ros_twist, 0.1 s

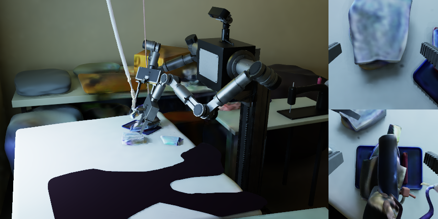R 372 -246 190, 39 26 -88, 56 -83 1, 92. L 442 -81 82, 39 -20 -90, -21 -97 12, 92. Camera 949 1673 850, -32 -88 -34, -94 34 0

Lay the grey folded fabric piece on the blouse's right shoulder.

right_twist: {linear: {x: 0.000, y: 0.000, z: 0.000}, angular: {x: 0.00, y: 0.00, z: 0.00}}
right_gripper: {position: 0.092}
left_twist: {linear: {x: -0.011, y: -0.004, z: -0.062}, angular: {x: 0.00, y: 0.00, z: -0.16}}
left_gripper: {position: 0.092}
